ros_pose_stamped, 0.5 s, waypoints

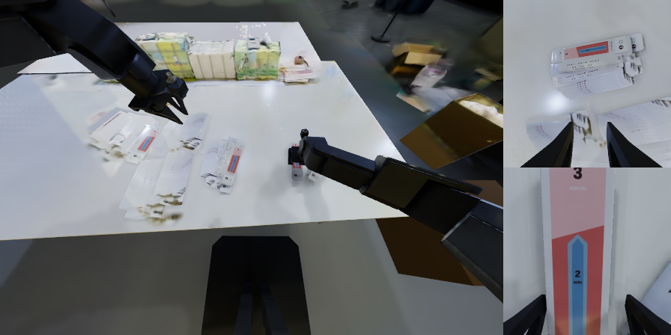R 552 -179 32, 25 -3 -97, -8 -100 1, 66. L 523 215 301, 14 -32 -94, -91 33 -25, 28. Base. Camera 217 25 555, 50 0 -86, 0 -100 0
right_pose: {position: {x: 0.5522, y: -0.1785, z: 0.0319}, orientation: {x: 0.991, y: -0.040, z: 0.126, w: 0.012}}
right_gripper: {position: 0.0662}
left_pose: {position: {x: 0.5234, y: 0.2151, z: 0.3005}, orientation: {x: 0.551, y: -0.816, z: 0.174, w: 0.030}}
left_gripper: {position: 0.0281}
base: {forward: 0.0000, left: 0.0000, turn_left: 0.000}

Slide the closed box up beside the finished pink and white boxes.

right_pose: {position: {x: 0.5494, y: -0.1746, z: 0.0277}, orientation: {x: 0.992, y: -0.043, z: 0.121, w: 0.007}}
right_gripper: {position: 0.0661}
left_pose: {position: {x: 0.5233, y: 0.2151, z: 0.3003}, orientation: {x: 0.551, y: -0.816, z: 0.174, w: 0.030}}
left_gripper: {position: 0.0290}
